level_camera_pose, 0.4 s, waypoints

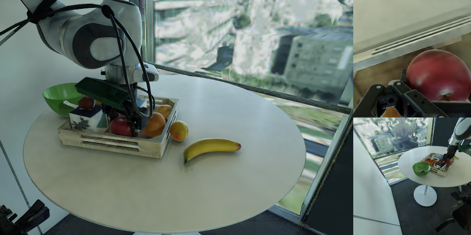R -143 363 546, -8 100 5, -87 -10 48, 75. Camera 398, 2 50 87, 100 -3 0
R464591387492600505413490548075

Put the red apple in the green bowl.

R464576387492600505413491548034
